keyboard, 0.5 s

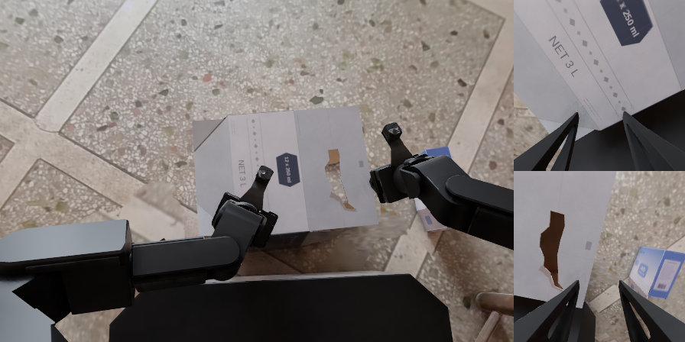R 297 747 167, -6 98 20, 94 -1 34, 58. L 8 761 89, 9 98 20, 91 0 -42, 64. Camera 950, 3 97 24, 100 -4 0

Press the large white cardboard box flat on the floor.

R> d66 f7 s8 k4 e4 l1 z13 L> d27 f1 s12 i2 e4 l1 x4
